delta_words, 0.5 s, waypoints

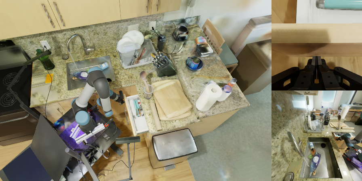R -137 1707 858, 45 89 11, 25 -1 -97, 1. Camera 1592, 0 86 51, 100 0 0

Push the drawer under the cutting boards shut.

R right 44 up 2 away 12 tipaway 2 tipright 4 close 1
